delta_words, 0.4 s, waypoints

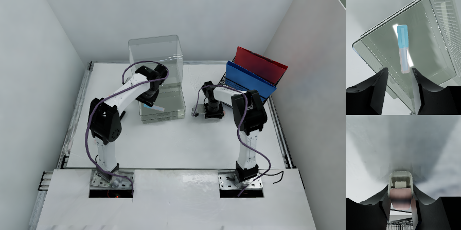R 265 954 522, 15 99 2, -10 -1 100, 26. L -114 811 523, -32 90 27, 35 -16 92, 35. Camera 965, 0 88 48, 100 0 0

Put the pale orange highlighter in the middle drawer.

R tipaway 0 close 11 L left 43 up 4 near 39 tipnear 7 cw 14 tipleft 2 open 1
